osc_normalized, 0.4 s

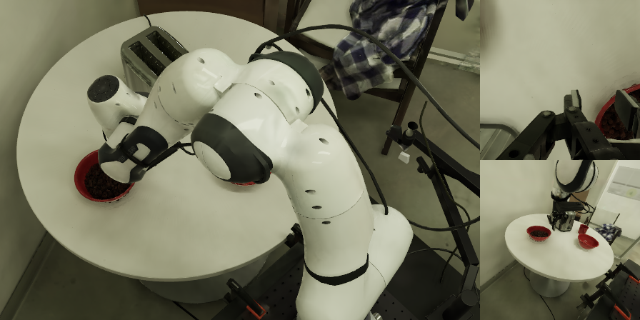R 572 55 114, -1 -11 -99, 12 99 -11, 40. Camera -110 361 1295, 39 -35 -85, -68 -73 -1

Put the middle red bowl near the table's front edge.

[-0.296, -0.511, 0.001, 0.211, -0.032, -0.198, 0.08]
